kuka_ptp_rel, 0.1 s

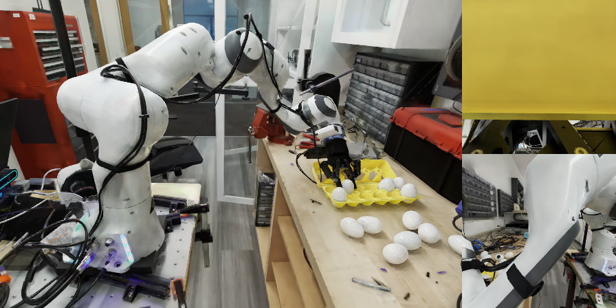R joints 53 66 -30 -69 -17 102 127, 626 204 42, 5 -79 -62, 100 7 0, 44. Camera 207 -469 497, 4 89 -44, 100 -4 2

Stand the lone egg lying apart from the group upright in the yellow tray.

PTP_REL {A1 -0.02, A2 0.17, A3 -0.01, A4 0.19, A5 -0.03, A6 -0.08, A7 0.00}
GRIP(57.6)
